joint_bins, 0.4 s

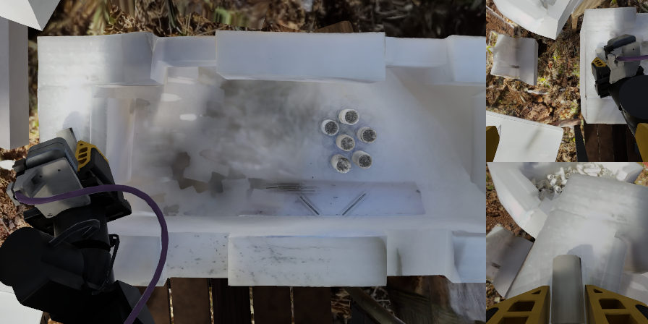R joints 41 106 50 17 17 13, 378 114 138, 76 26 -60, 33 -94 0, 20. L joints 14 77 98 -83 5 12, 275 200 389, 48 2 -88, 1 -100 -1, 93. Camera 442 -113 869, -10 3 -99, 0 -100 -3

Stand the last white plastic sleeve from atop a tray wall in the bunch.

87 111 150 52 68 72 21 128 128 128 128 128 128 255
